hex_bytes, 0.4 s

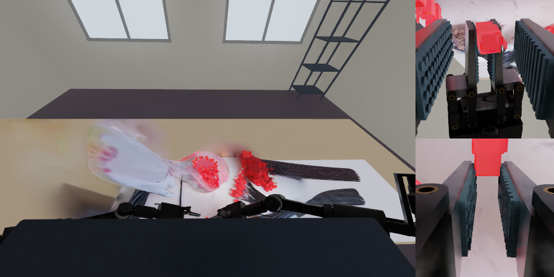R 39 826 184, -66 75 -2, 13 14 98, 13. L -41 798 185, 85 53 1, -1 0 100, 36. Base. Camera 893, 1 72 70, 100 -2 0

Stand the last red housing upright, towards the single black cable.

8337F77FA8159035CDE417E97FE8228008008008EA800800800
